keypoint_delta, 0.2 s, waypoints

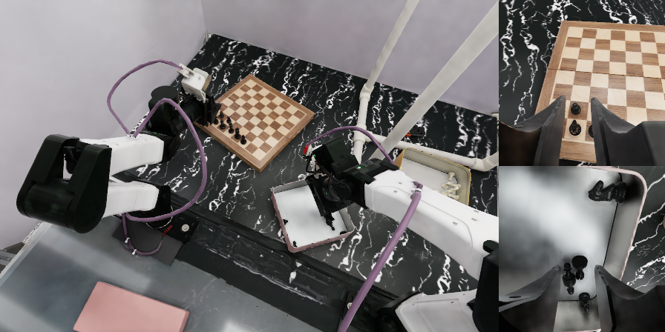R 214 663 260, 0 94 34, 92 -14 38, 34. L -97 585 543, 55 17 82, 82 3 -56, 25. Camera 712, 1 87 49, 100 -1 0

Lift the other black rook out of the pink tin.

R500500500504499502496501498 L512485477515520480513514493
